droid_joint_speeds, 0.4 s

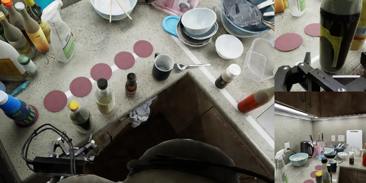R joints 46 17 27 -148 -96 107 -17, 313 342 84, 92 -10 -38, -11 -99 0, 88. Camera 156 201 853, 37 -8 -92, -4 -100 7

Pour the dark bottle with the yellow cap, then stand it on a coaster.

[-0.02, 0.00, 0.02, 0.00, 0.00, -0.01, 0.00, 0.00]
